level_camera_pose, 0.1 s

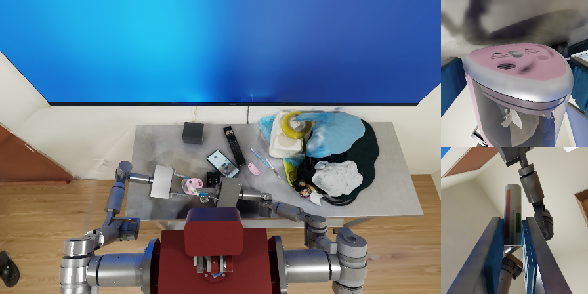R -75 1117 335, -97 -24 -3, -19 82 -54, 13. L -150 1275 415, 89 45 0, 13 -24 96, 73. Camera 1311, 1 90 44, 100 -1 0
R481779334403476497481582446013 L462819354589545500513476596073

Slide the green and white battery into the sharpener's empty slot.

R483784338403476509477568430009 L462819353588547499513477596033
